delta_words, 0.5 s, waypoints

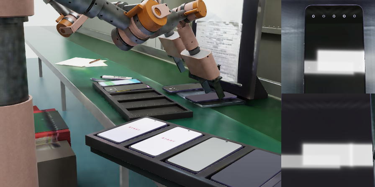R 246 293 1208, 46 87 18, 37 0 -93, 75. L 178 250 1380, 46 87 19, 38 0 -92, 78. Camera 330, 0 24 97, 100 0 0

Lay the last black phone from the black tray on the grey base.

R down 3 away 1 tipaway 0 close 17 L right 2 down 19 near 5 tipaway 0
